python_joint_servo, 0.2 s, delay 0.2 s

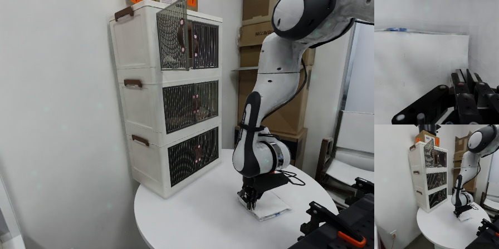R joints 1 59 1 -122 14 181 -7, 474 4 31, 0 0 -100, 10 100 0, 9. Camera 22 510 586, 85 -44 -29, -48 -88 -5
arm.servo_j([0.024, 1.028, 0.009, -2.130, 0.242, 3.152, -0.114])
arm.gripper.move(0.009)

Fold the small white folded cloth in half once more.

arm.servo_j([-0.141, 0.820, 0.093, -2.278, 0.217, 3.088, -0.194])
arm.gripper.move(0.000)
